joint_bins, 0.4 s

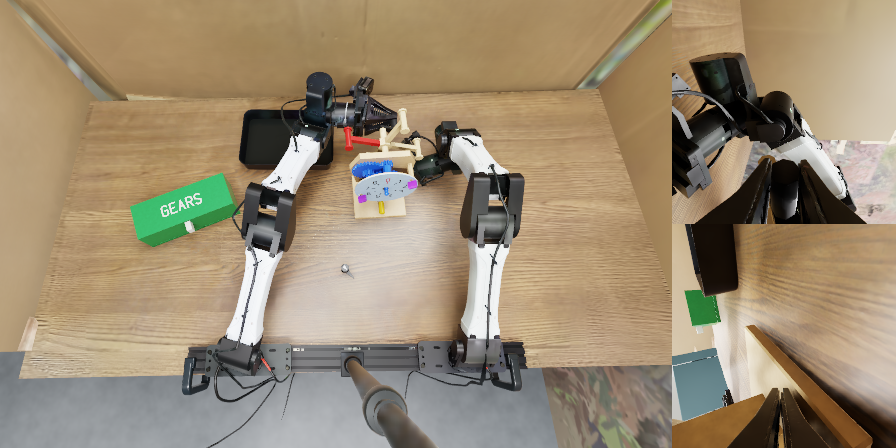R joints -1 149 115 -63 -61 -7, 471 -109 24, -3 87 -49, 4 -49 -87, 0. L joints -18 155 132 17 76 -86, 539 -97 198, -9 -100 -2, 1 -2 100, 17. Camera 33 34 893, 33 1 -94, -1 -100 -1

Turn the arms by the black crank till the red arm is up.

128 128 129 128 128 128 1 127 130 133 126 127 128 35
